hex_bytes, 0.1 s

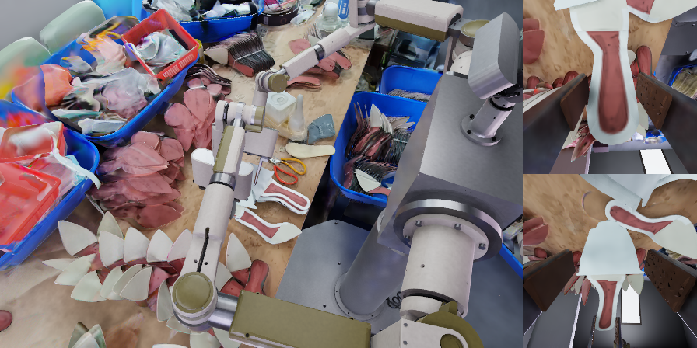R -58 919 643, -22 73 -64, 97 7 -25, 76. L -105 830 477, -7 97 -21, 92 -2 -39, 52. Camera 1073, 0 81 58, 100 0 0

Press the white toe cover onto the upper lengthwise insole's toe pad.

7FF7FF7CB7F78687F515A8038027FE80184B806B1E
